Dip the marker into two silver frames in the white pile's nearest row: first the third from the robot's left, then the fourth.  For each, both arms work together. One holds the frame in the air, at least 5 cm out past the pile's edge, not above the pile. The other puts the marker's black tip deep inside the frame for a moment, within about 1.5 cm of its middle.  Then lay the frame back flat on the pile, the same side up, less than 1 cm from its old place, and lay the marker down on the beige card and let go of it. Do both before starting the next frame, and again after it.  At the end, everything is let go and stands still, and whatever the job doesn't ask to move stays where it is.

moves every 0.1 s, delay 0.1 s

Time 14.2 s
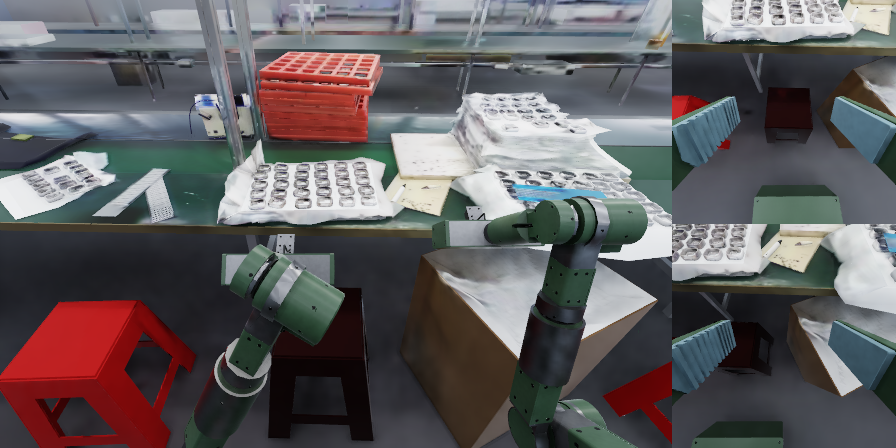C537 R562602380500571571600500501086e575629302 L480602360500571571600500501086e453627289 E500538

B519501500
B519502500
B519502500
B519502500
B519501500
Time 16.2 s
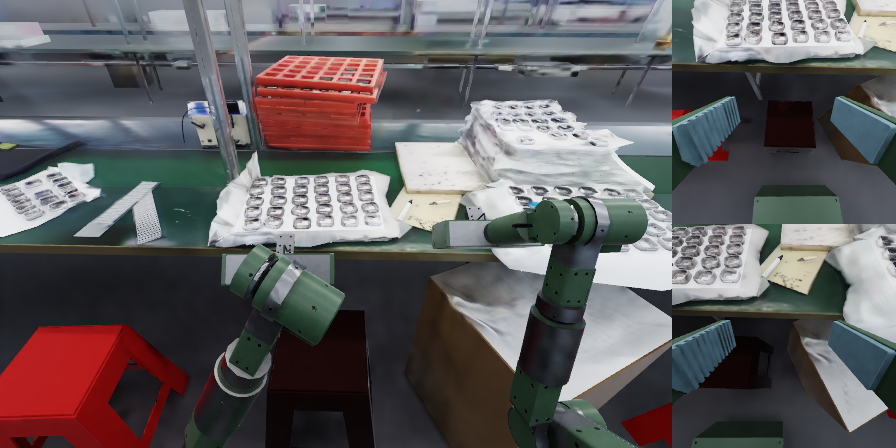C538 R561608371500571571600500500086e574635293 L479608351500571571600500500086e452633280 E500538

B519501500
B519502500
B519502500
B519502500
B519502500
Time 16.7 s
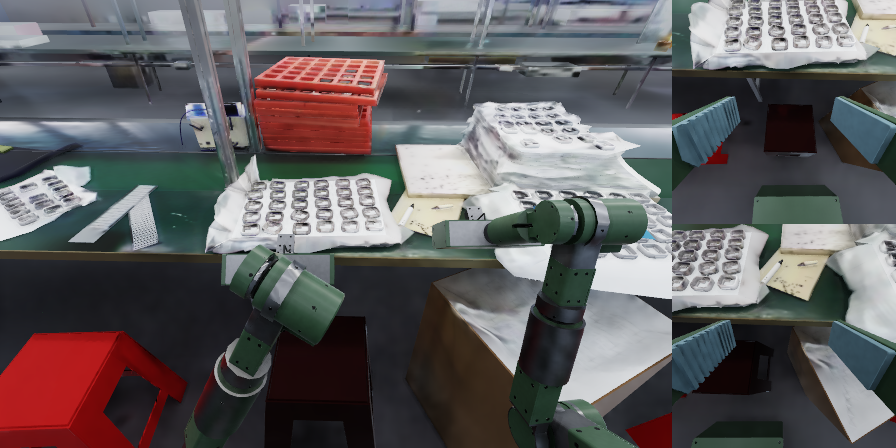C538 R564609375500571571600500500086e576636297 L481609355500571571600500500086e454634284 E500538

B519501500
B519501500
B519501500
B519502500
B519502500
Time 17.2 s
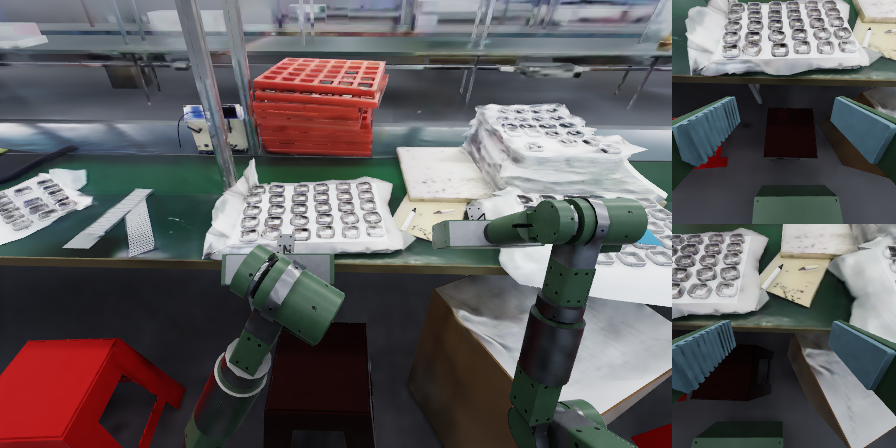C538 R563611374500571571600500501086e577637296 L481611354500571571600500501086e455635283 E500538

B519502500
B519501500
B519501500
B519501500
B519502500
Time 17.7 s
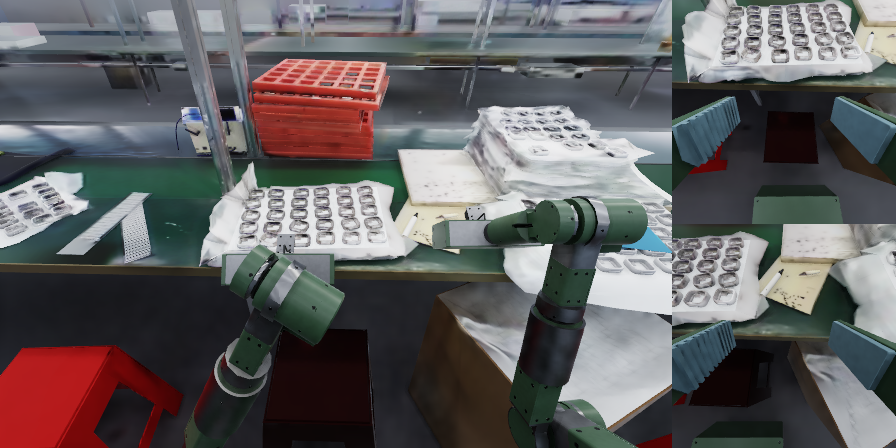C537 R563607377500571571600500501086e576634299 L481608357500571571600500500086e454632286 E500538

B519502500
B519502500
B519502500
B519501500
B518501500
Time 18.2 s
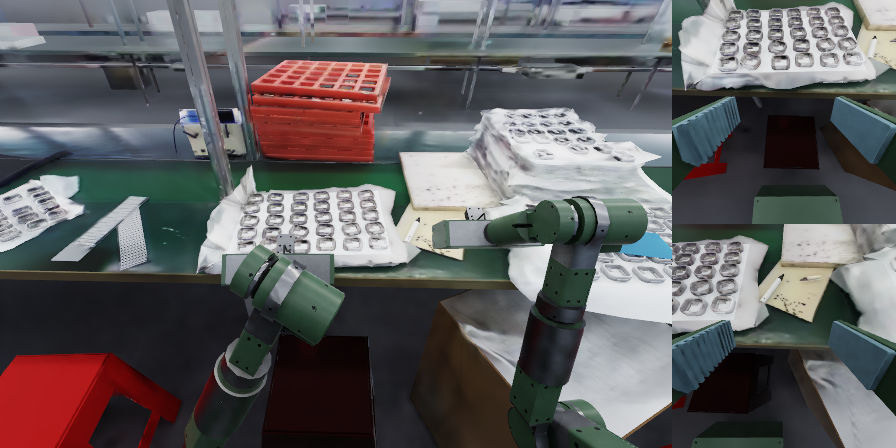C538 R563607381499571571600500501086e577633303 L481607361499571571600500501086e455632290 E500538

B519501500
B519501501
B519502500
B519502500
B514502500
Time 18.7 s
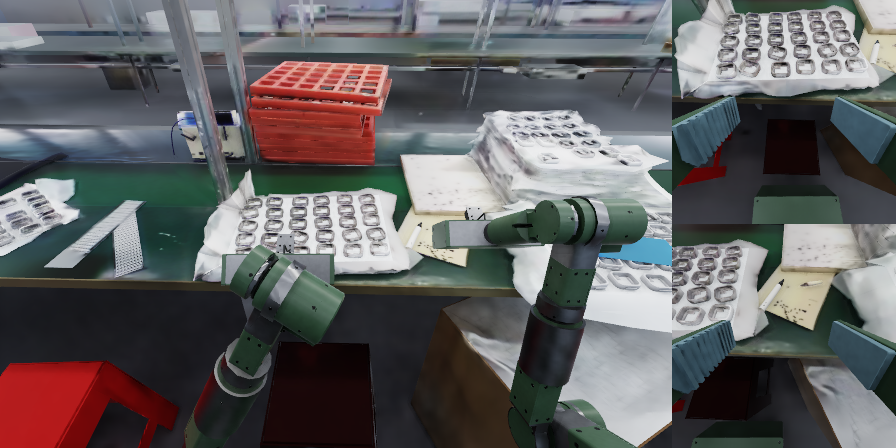C537 R563608379500571571600500501086e576634301 L480608359500571571600500501086e454632287 E500538

B509501500
hold
hold
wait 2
R499503506499502500500 L500502504
R497507511499504500500 L500505508
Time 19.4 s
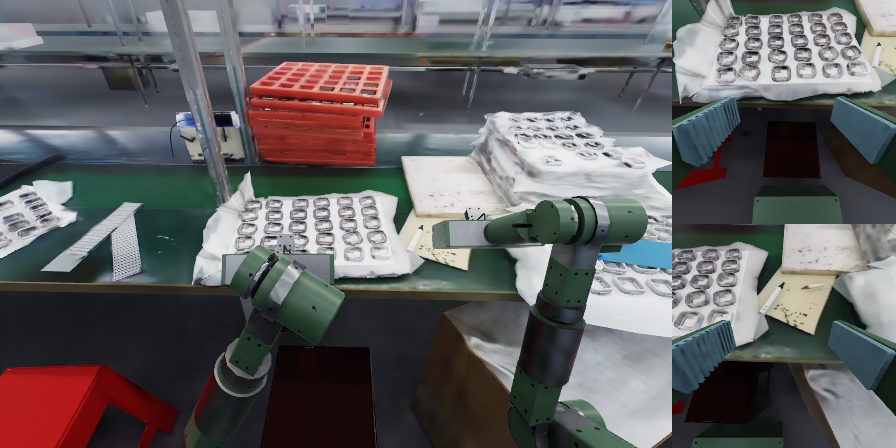C538 R562608375500571570600500500086e575634296 L480608354499570571600500501086e452632283 E500538

R493516521500508500487 L499512517499499500492
R491524531500512500487 L498517524499499500492e478503513
R488531539500515500481 L498522532500498500488e471504518
R486535545500517500485 L496526540500498501490
R486534543499516500483 L497525537500498501489
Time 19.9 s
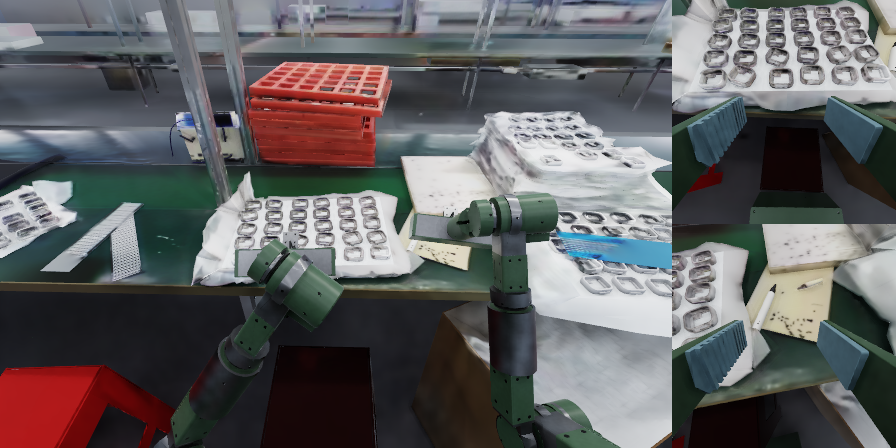C538 R558623392517571568597501475061e569633295 L480618368498571570600500503071e444634287 E500538

R487531540499515500486 L498522532500498500492e475498516
R489522533500512500488 L498518525500498500493e473496520
R491519526500510499491 L497513521500499501495
R494512517500507500494 L498508514
R496506510500503500500e504492510 L500504508
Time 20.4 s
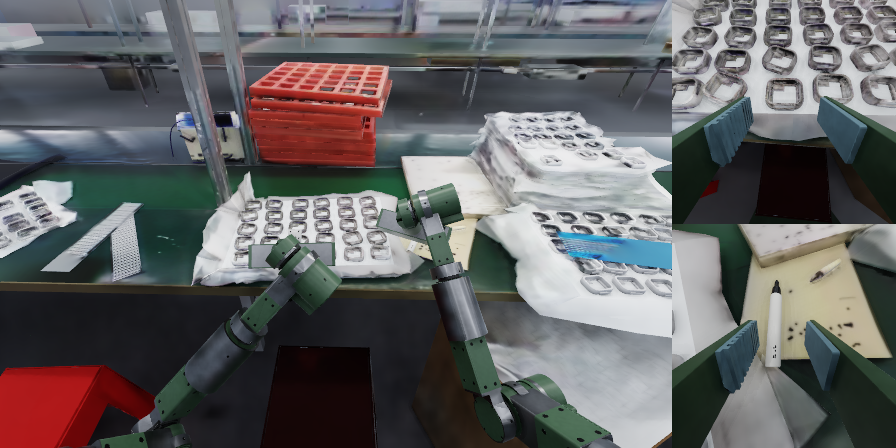C538 R552636408532572562589500455040e562627299 L478627381495571570600501506060e435633293 E500538

R499502504e507496507 L500502504e488496509
Le489497508
hold
hold
hold
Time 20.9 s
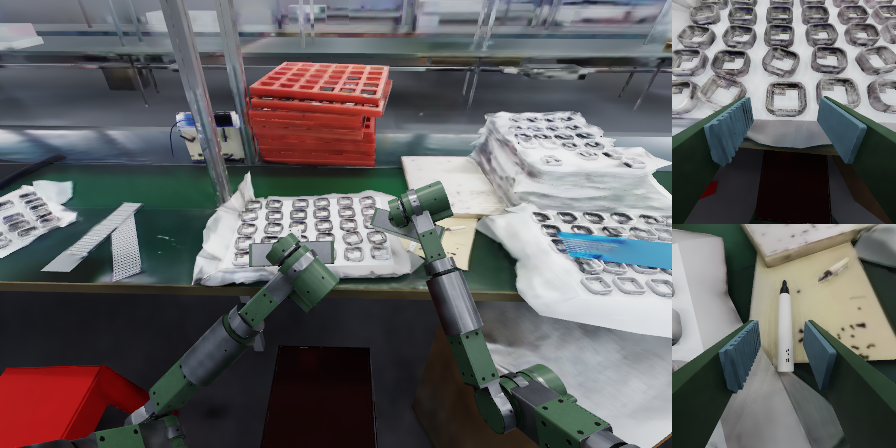C538 R551635410532571563589501454039e563625301 L478628382495571570600500507060e432633295 E500538

R503504503 L500505502501502500495
R505508505 L500510505501503500495
R504506504 L500508504
R504507504500500500495 L500505506e487497508
R504509505500500500495 L500505510500501500500e485495511
R503505503 L499502507
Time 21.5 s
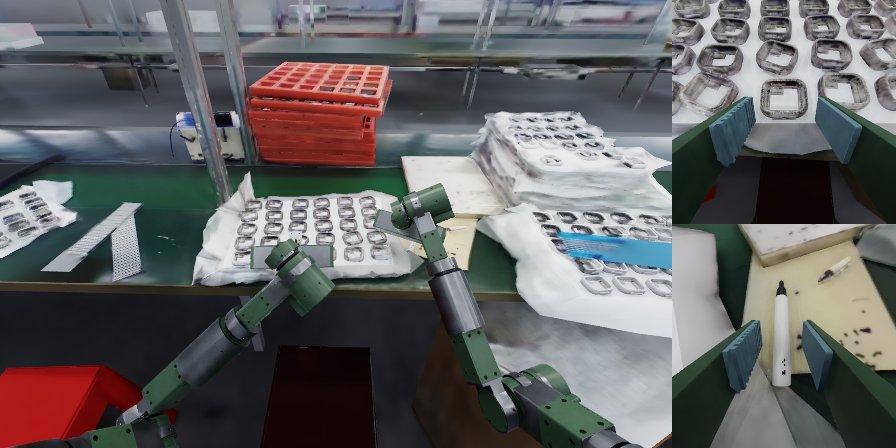C538 R553638412532571563589500454035e564626301 L478632386497571571600500503056e428633296 E500538

R502504502e507499503 L499501506
R502506503e508499504 L499501510
R503505503 L500501508
R501504502 L500500506e493495507
R501504502 L500500507e492494508
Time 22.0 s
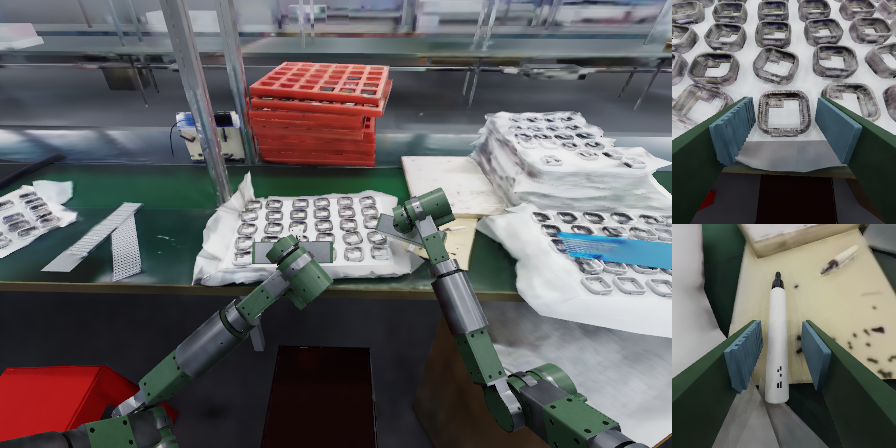C538 R555642413532571562589500454035e566626302 L478633389498571571600500503056e426631298 E500538

R501502501 L499499505
hold
R500500500500500500465 L500499500500500500460
R500500500500500500465 L500499500500500500460
R500499500500500500481 L500500500500500500460
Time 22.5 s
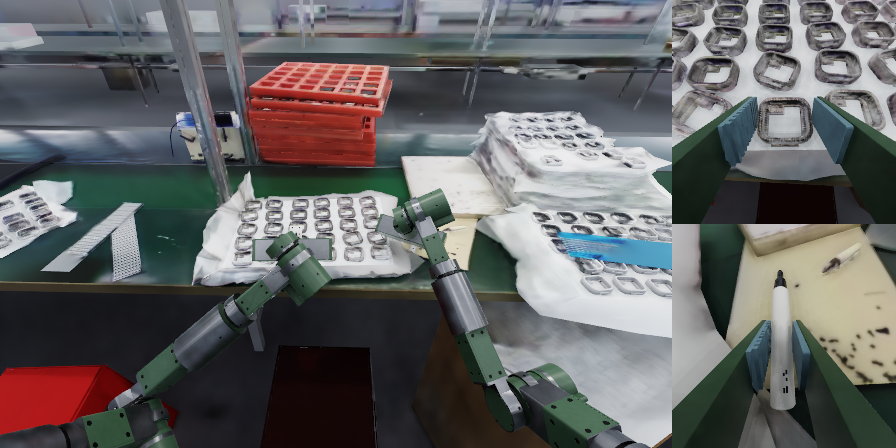C538 R555642414532571562589500454017e567626302 L478633390498571571600500503049e425630300 E500538

R500499500500500500484 L500500500500500500460
R500500500500500500484 L500499500500500500460
R500500500500500500484
R500495500 L500496499
R500491500 L500492499
R499489499 L500489499
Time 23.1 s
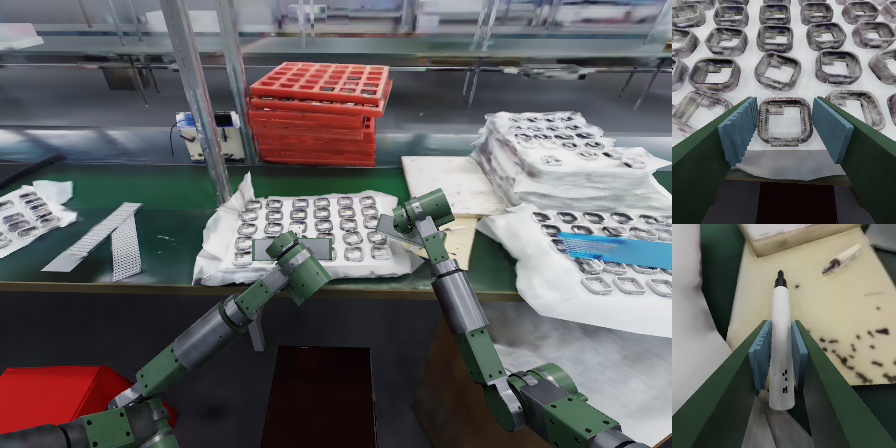C538 R555641414532571562589500454017e567626302 L478632390497571571600500504049e425630301 E500538

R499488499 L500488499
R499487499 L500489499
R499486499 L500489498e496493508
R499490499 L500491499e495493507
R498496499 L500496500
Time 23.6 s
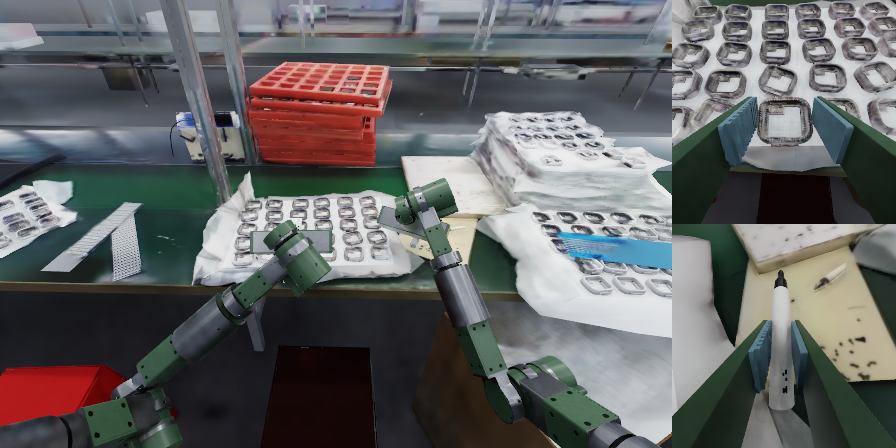C538 R555635413533571562589500454007e566624304 L478626390498571571600500503049e425627303 E500538

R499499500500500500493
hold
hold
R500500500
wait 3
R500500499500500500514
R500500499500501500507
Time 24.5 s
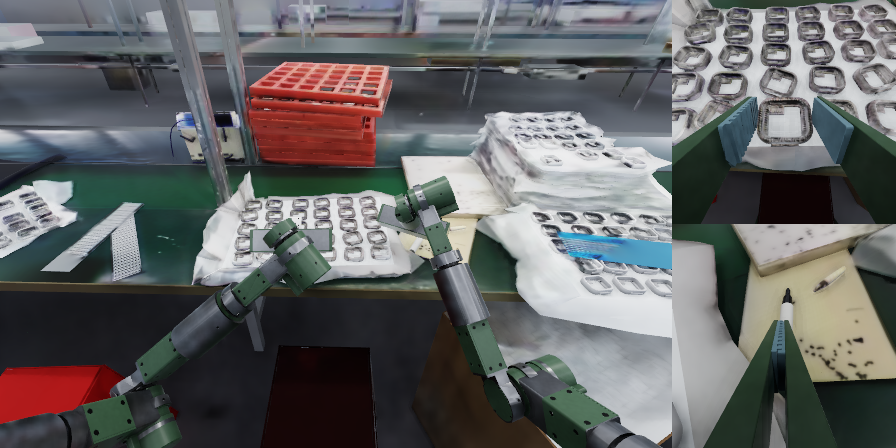C538 R555635413533571562589500454007e566624304 L478626390497571571600500503049e425627304 E500538

R499500497500502500507
R498500495500502500507
R498499495500503500516
R498499494500503500513
R498499495500502500512
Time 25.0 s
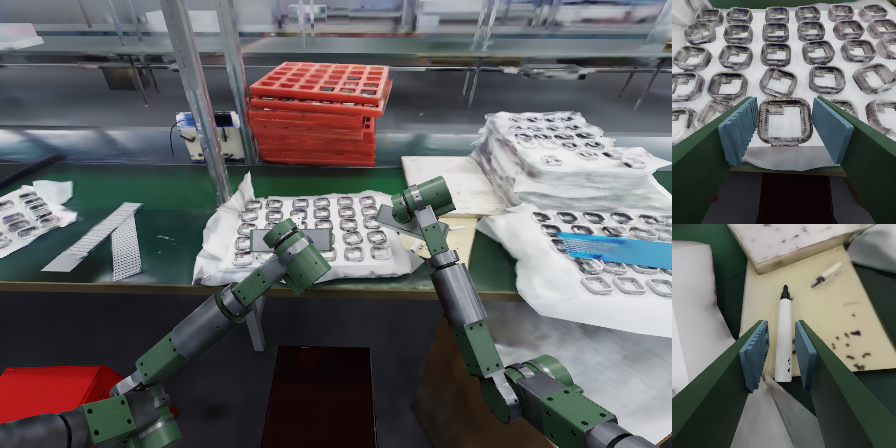C538 R554635411535571561587500450027e565624303 L478626390497571571600500503049e425627304 E500538

R499500496500502500508
R500500497500502500505
hold
Re504499502
Re504499502
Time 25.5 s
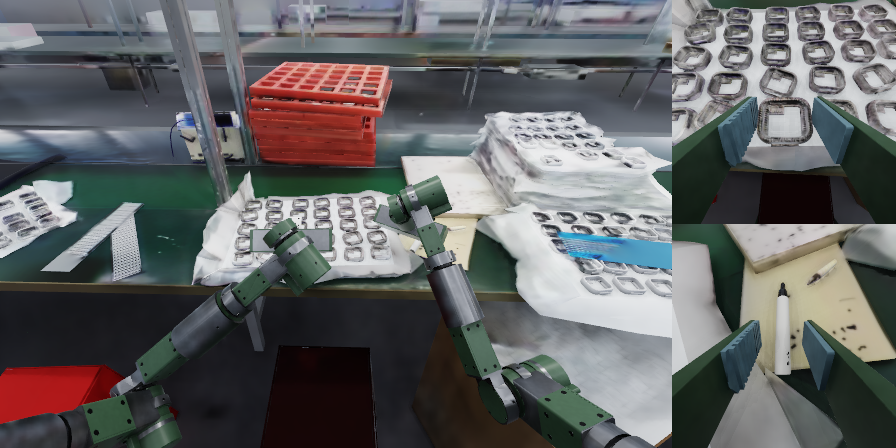C538 R553635410536571560586500448038e564623303 L478626390497571571600500503049e425627304 E500538

hold
hold
hold
hold
hold
hold
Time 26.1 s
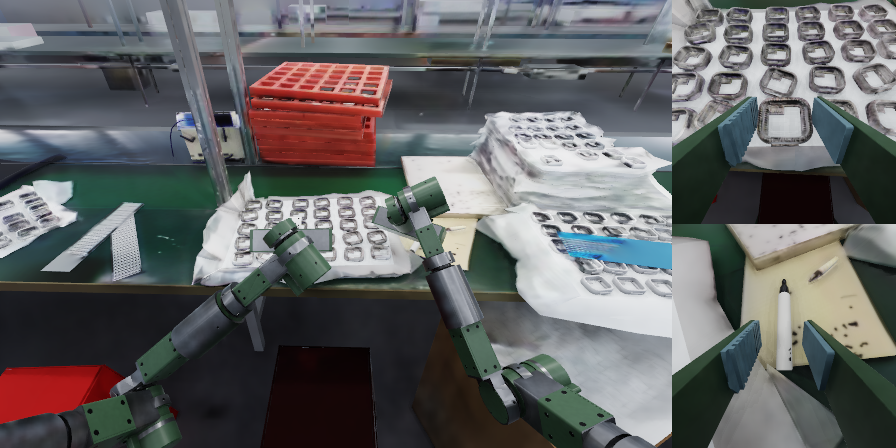C538 R553635410536571560586500448038e564624303 L478626390497571571600500503049e425627304 E500538

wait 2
R501502502
R503504504
R503504504
R503504503
R503504503
R502504503
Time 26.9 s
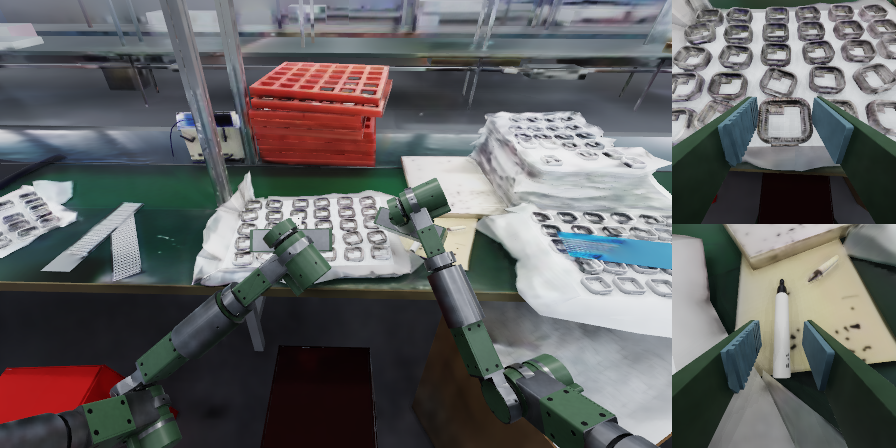C538 R555637411537571560585500448038e565624304 L478626390497571571600500503049e425627304 E500538

R502503503
R502503502
R502503502
R501502502
R501502501
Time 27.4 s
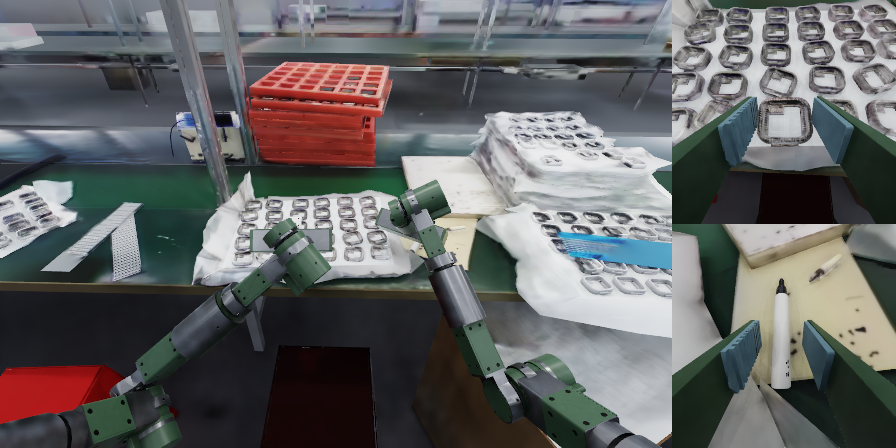C538 R556638412537571560585500448038e566624304 L478626390497571571600500503049e425627304 E500538

R501502501
R501503502
R501503502
R501502501
R501502501
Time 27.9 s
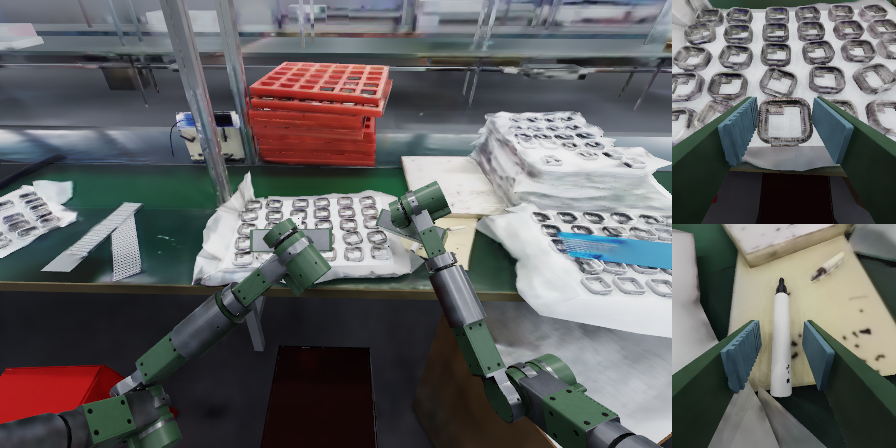C538 R556639413537571560585500448038e566624304 L478626390497571571600500503049e425627304 E500538

R501503502
R500503501
R500503501
hold
hold
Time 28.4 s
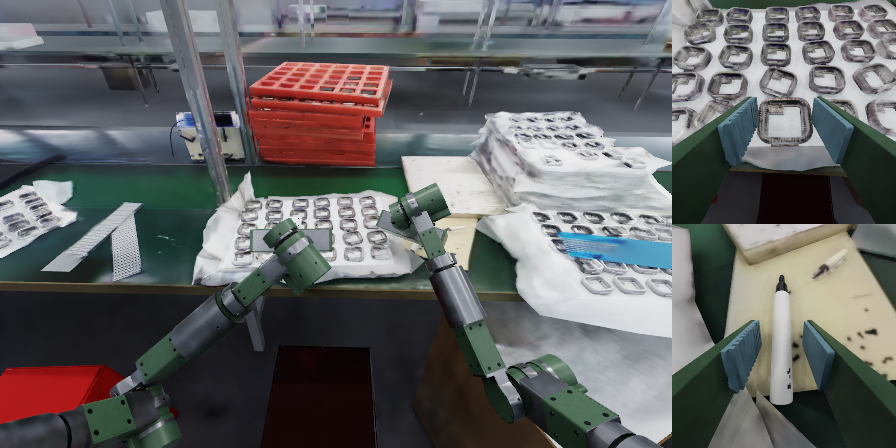C538 R557641414537571560585500448038e567624304 L478626390497571571600500503049e425627304 E500538

hold
hold
R500501500500501499500
R500503500
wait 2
R500500500501500500462
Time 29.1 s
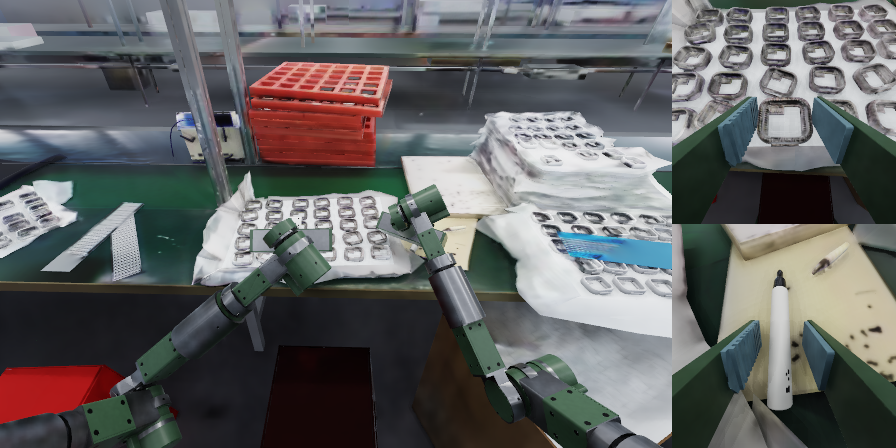C538 R557642414537571559585500447038e567624304 L478626390497571571600500503049e425627304 E500538

R500500500501500500462
R500500500500500500478
R500500500500500500484
R500500500500500500484
R500499500500500500484
R500495500
R500492500
R499489499
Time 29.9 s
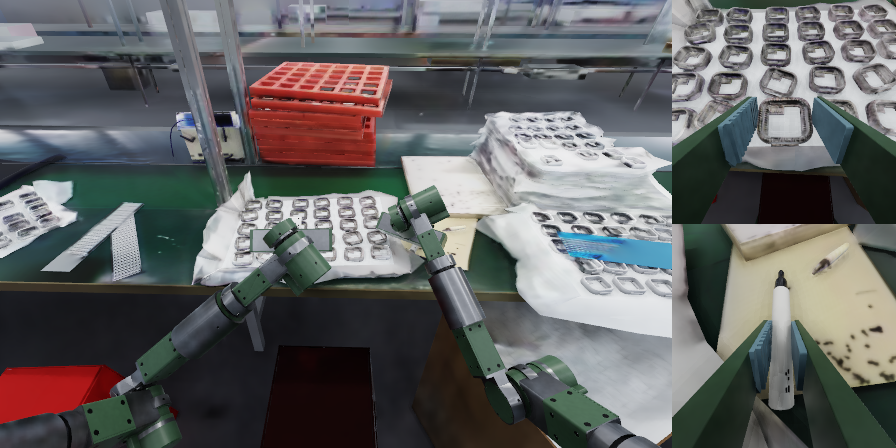C538 R557642414537571560585500447016e567624304 L478626390497571571600500503049e425627304 E500538

R499487499
R499486499
R499486499
R499490499
R499496499
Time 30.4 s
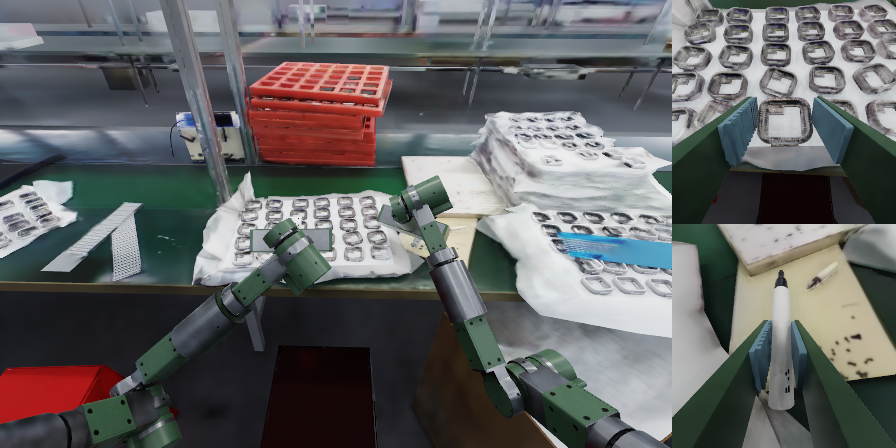C538 R557636414538571560585500447016e566622305 L478626390497571571600500503049e425627304 E500538

hold
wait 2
R499494498500498500490 L501499497501502502490
R498488496499496501490 L501498493502504505490
R493477488499491502490 L502497486503509510490
R488469481499487502490 L504496479505514514490
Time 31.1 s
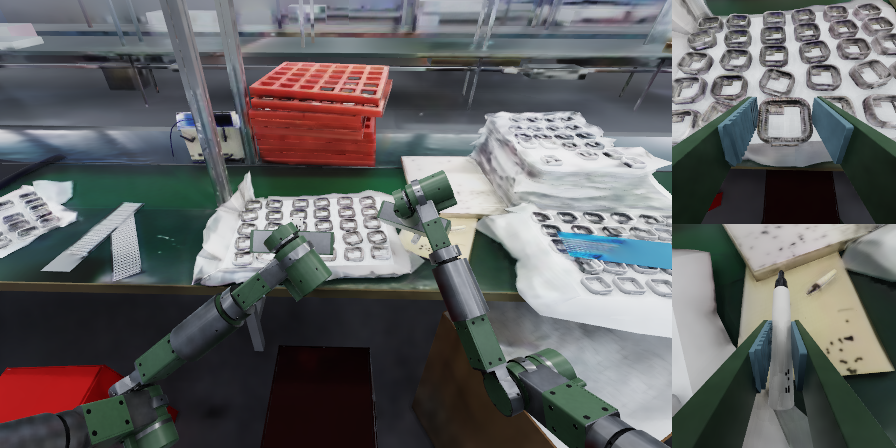C538 R554629411532571562589500455016e567624304 L479624386497568573600508496049e423628303 E500538

R481478469498479503490 L505496472506517518490
R476488459496473504490 L506496467507519521490e493512489
R473495452496472505490 L506498471508521522490e494515485
R470499448497472505490 L505501475507520521490
R469500446497472505490 L505501476507520522490
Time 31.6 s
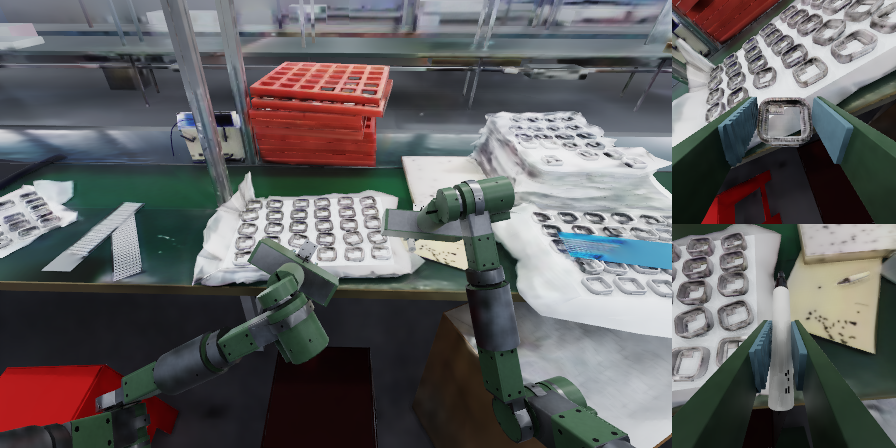C538 R540622388495576565600506501016e570631297 L482623371502558582581547465049e418633298 E500538

R470500446496472504490 L505502476507521522490e498523473
R469501446496471504490 L505502475507520521490e507534456
R470500446496472505490 L506505472507520521490
R470499446496472505490 L506503473507520521490
R470499446496472504490 L506503474507520521490e507527450
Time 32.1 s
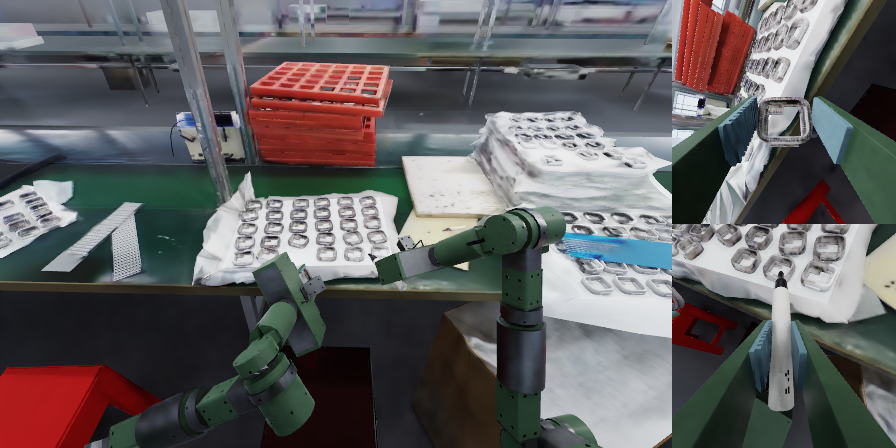C538 R524622359458578546584515552016e571638289 L485624358512548587535580451049e416644284 E500538

R472500450496474504490 L505504476506518519490e507523451
R474499453497476504490 L505504477505517517490
R479499462497481503490e504502499 L504503482504514514490
R483499471498485502490e509501503 L503502486504511511490e505509470
R489499481499489501490 L502501490503507507490e509508472
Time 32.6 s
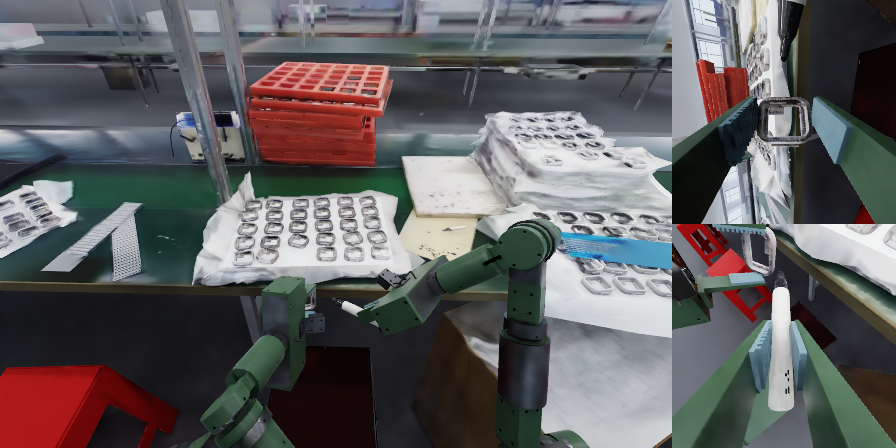C538 R511622335439577520555523580016e570640286 L488625347525545586493589455049e418652266 E500538

R494500489499494501490 L502502493501504504490
R498500495 L500500497
Re508499504 Le505501493
Re508499504 Le506501493
hold
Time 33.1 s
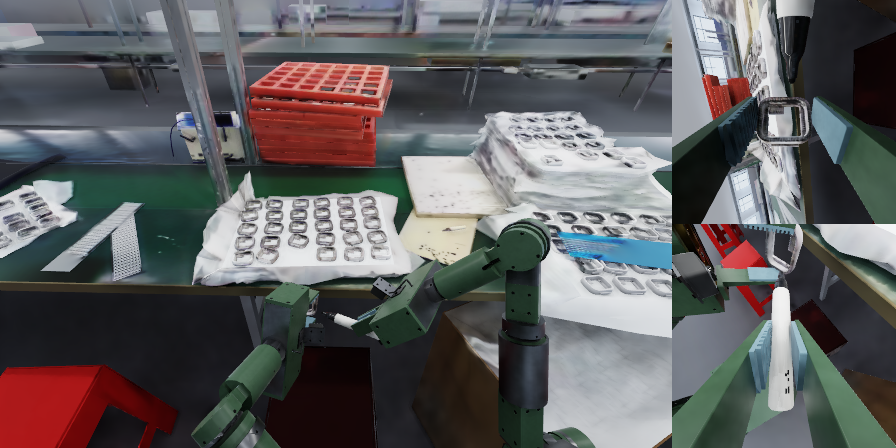C538 R510622332438577515550524583016e572640287 L489625345526545585488589456049e420654260 E500538

hold
hold
R496499502
R493499505
R489499508
R486498509e507494511
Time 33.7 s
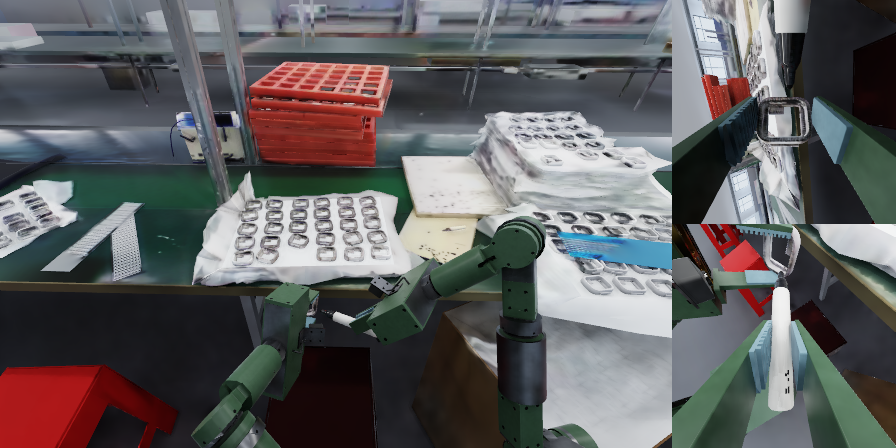C538 R508622334438577515551525583016e572639288 L489625345526545585488589456049e420654259 E500538

R487499507e510494512
R490501507
R492501505
R494500504
R496499502e505497505
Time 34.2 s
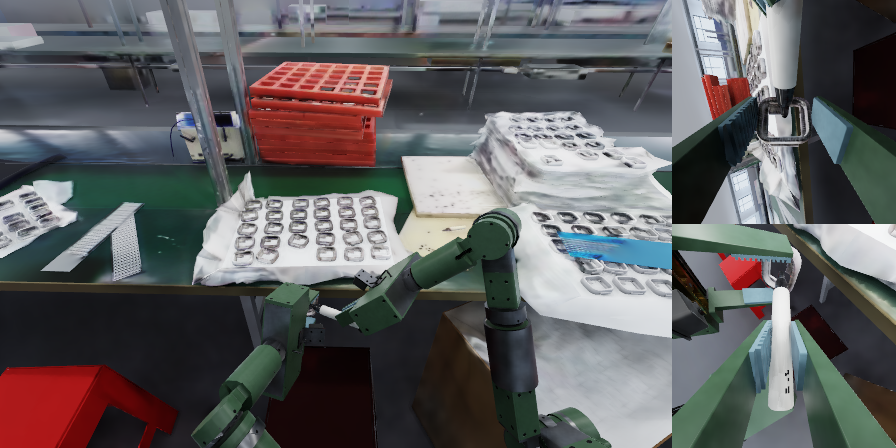C538 R502623337438577515550525583016e574637291 L489625345526545585488589456049e420654259 E500538

Re506498504
hold
hold
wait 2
R505499497 L500500506
R510498495 L498499511
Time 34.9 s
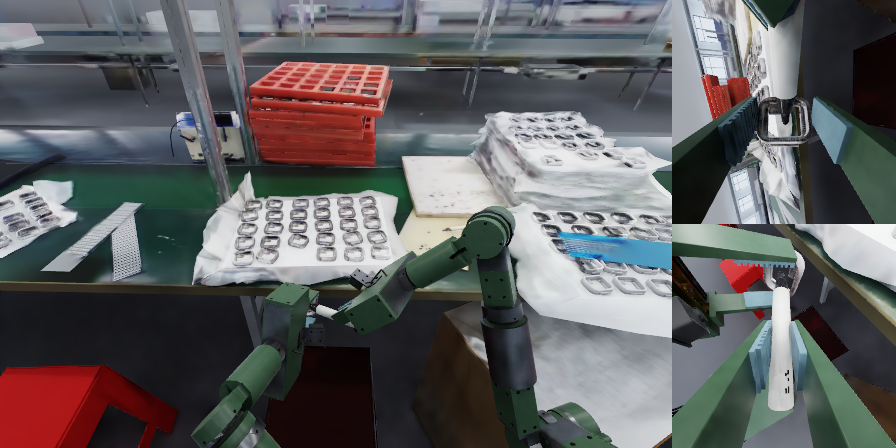C538 R502622337438577515550524583016e576637292 L488625346526545585489589456049e422654258 E500538

R519498500501504499490 L496498516499497497490e519500487
R527498505501508499490e524501504 L495498521498494493490e528500482
R530499525502515498490e527497509 L497499518495487486490
R530500544503522496490 L497499515493482481490
R530499549504525496490 L497498516493481480490
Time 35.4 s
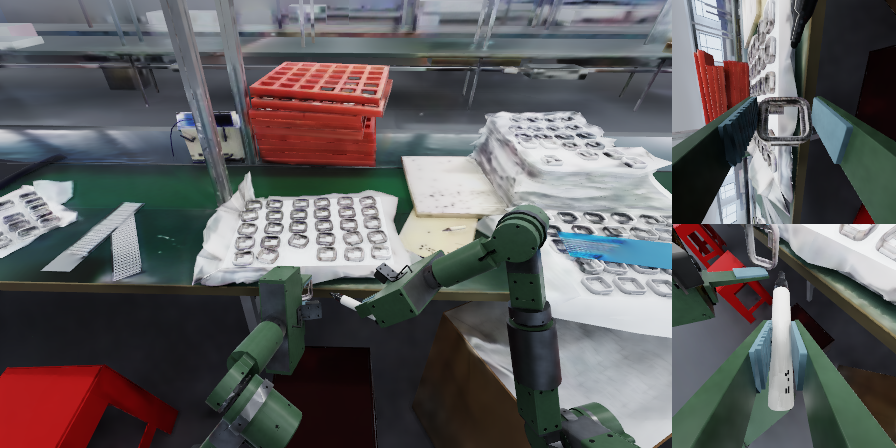C538 R515621346445578530568521570016e583637294 L486624356519546587514586451049e432653255 E500538

R530499549504524496490 L495499517493481480490
R530500549503524496490 L496498518493481479490e521489512
R530499549504525496490 L496498519493480479490e515488521
R531499549504524496490 L494498521493481480490
R531499549504524496490 L495497520493481480490
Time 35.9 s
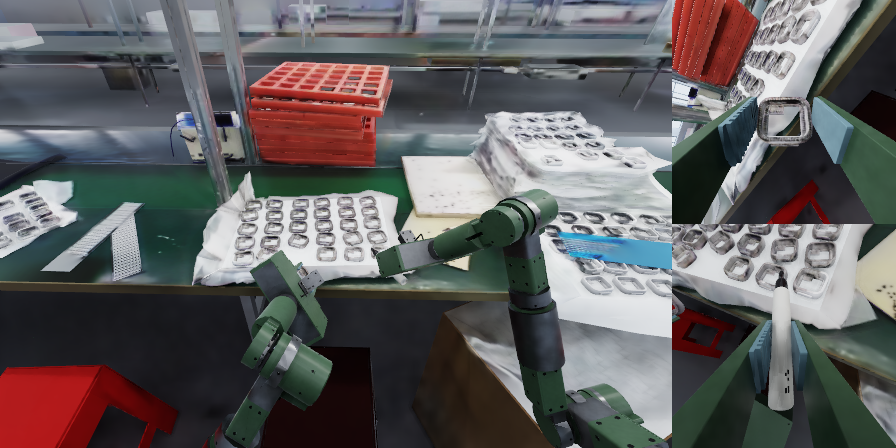C538 R532622374472578556594511532016e586632300 L483624366506553584563564455049e446647258 E500538

R530499549504525496490 L496497519493480479490e519484520
R530499549503524496490 L496498519493481479490e501487534
R531499549503524496490 L494497520494482481490
R529499548504525496490 L495497520494481481490
R526503542504524496490 L497499516494483483490e495487532
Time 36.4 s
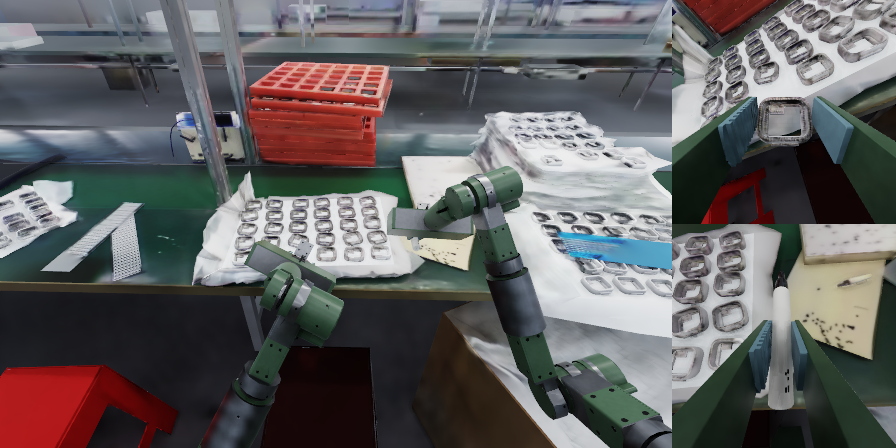C538 R549622401508575566599503484016e584625307 L480624376499563578594527480049e453640269 E500538

R523506537504524496490 L498498513495486485490e493489528
R518517529502517497490e481493503 L497500514496490489490
R513526522501510498490e486501496 L497502515497492492490
R506527513501507499490 L498506517498493492490e489494519
R503526506501505499490 L500508519498494493490e483496522
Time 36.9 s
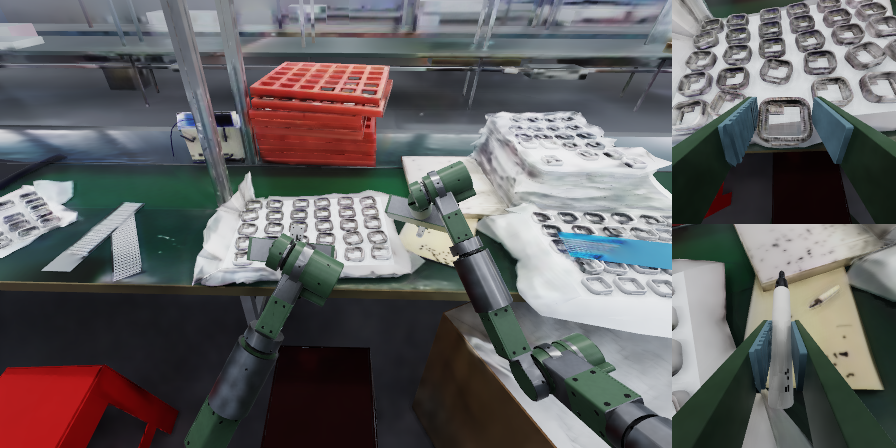C538 R559632415531571563590500456016e578621310 L479626384498569572600505498049e452635279 E500538

R502517503501503500490 L499507515498495496490
R501511501500502500490 L499504509499497497490
R500505501 L500502504e488499510
Re494500498 Le488500509
Re495501498
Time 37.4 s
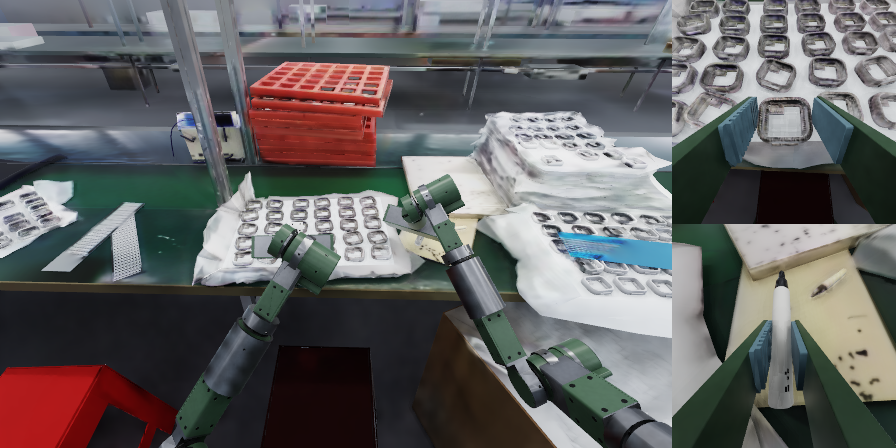C538 R559637416533570563588500453016e577622308 L479629388498571571600500503049e447633285 E500538

hold
hold
hold
R499504500 L499503502
R499508500 L499506504
R499506500 L500504503e481500513
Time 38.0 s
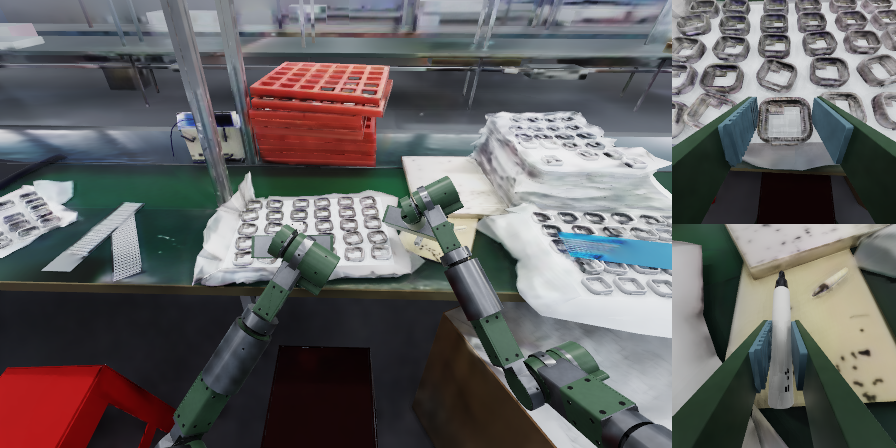C538 R559639417533570563588500453016e576623308 L479629389498570571600501503049e445634287 E500538

R499505501 L500504502e475499517
R499507501 L498504504
R499505500 L499503503
R500503500e494502496 L500502501e483497512
R500503500e493503495 L500503501e478497515
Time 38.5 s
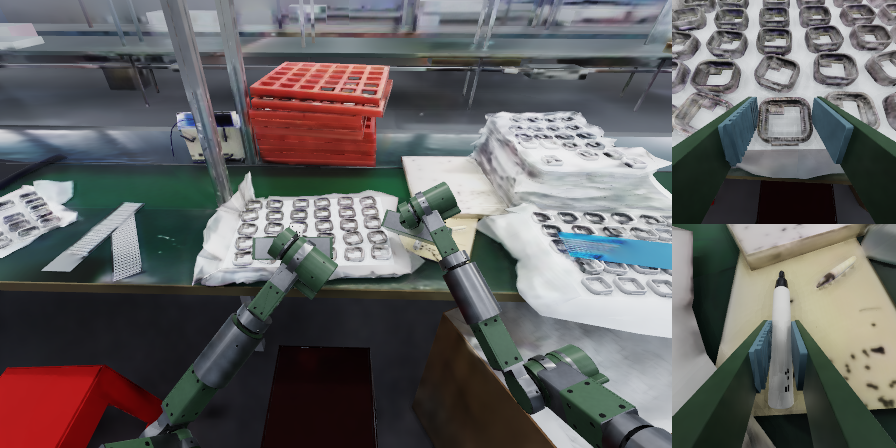C538 R559641417533570563588500453016e575624307 L479632390498571571600500503049e438634291 E500538

R499503499 L499502501
hold
R500499500500500500520 L500499500500499500514
R500499500500500500520
R499500500500500500512
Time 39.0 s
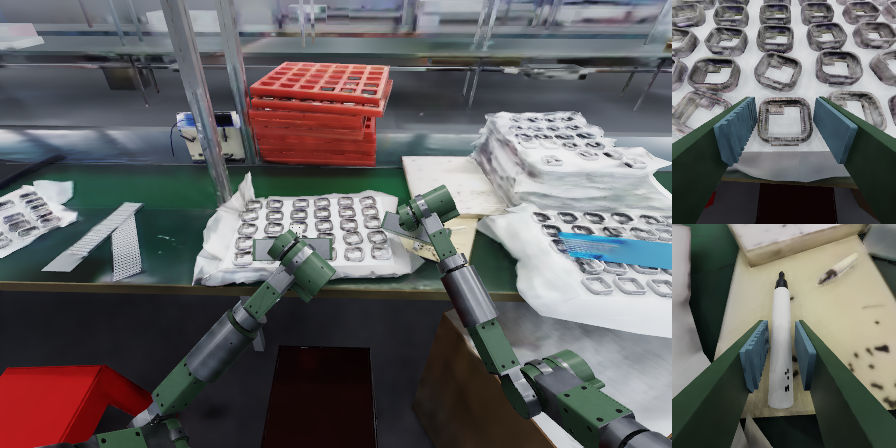C538 R559642417533570563588500453036e574625306 L478633391497571571600500504063e434633294 E500538

L500500500500500500489
L500500500500500500489
L500499500500500500495
hold
hold
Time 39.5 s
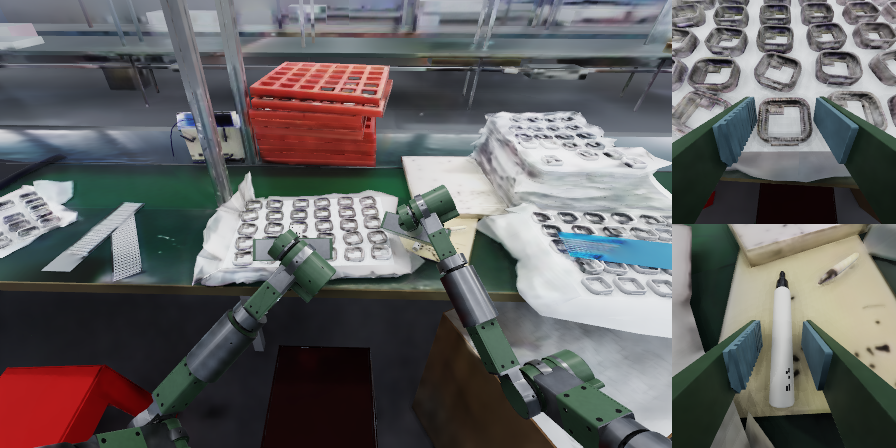C538 R558642417533570563588500453036e574625306 L478632391497571571600500504053e434633294 E500538

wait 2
R500495499 L500495498
R499490498 L500490497
R498488496 L500489494e491494511
R497489495 L500489492e487494512
R497490495 L500490493
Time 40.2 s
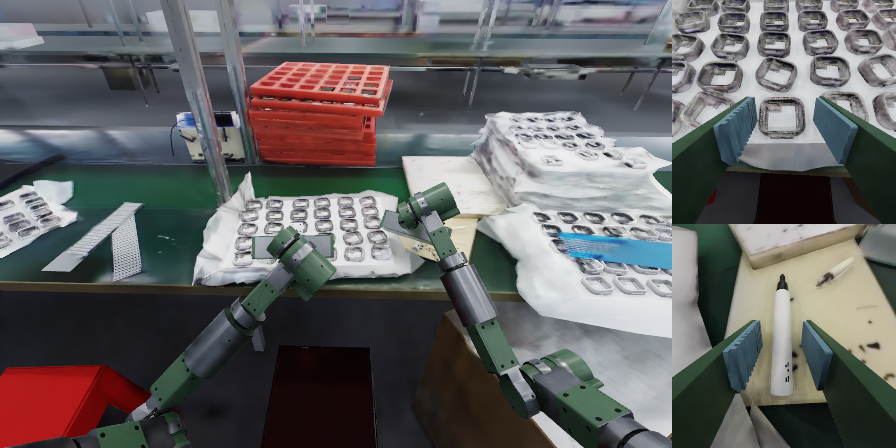C538 R557639415533571563588500453036e573624306 L478628388497571571600500504053e433632296 E500538

R499495498 L500494496
R500499500
hold
hold
R500498499 L505500499
R500497499 L510500499
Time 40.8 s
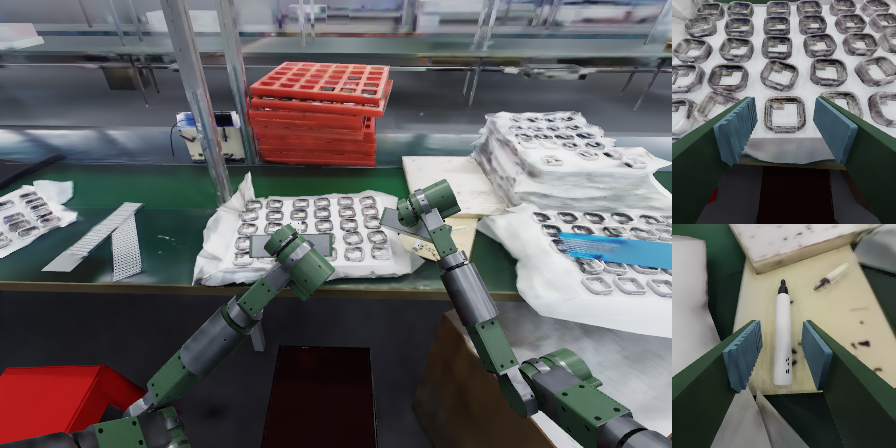C538 R557638414533570563588500453036e573624306 L479627387497571571600500504053e432630298 E500538

R500496498 L520500497500502500500
R499494497 L529499494500503500500e504490509
R499494498499499500500 L529499494500503499504e503489511
R500495498 L525498496
R500496498 L517499497
